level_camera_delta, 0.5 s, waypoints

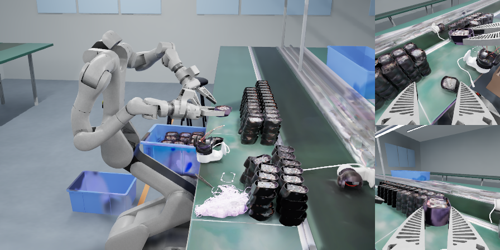R 142 563 1727, 89 18 41, 42 -1 -91, 58. L 103 593 1922, 59 66 -46, -69 12 -72, 100. Camera 776, 0 34 94, 100 0 0

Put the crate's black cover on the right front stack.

R569496325502525500494 L499502500500500501502
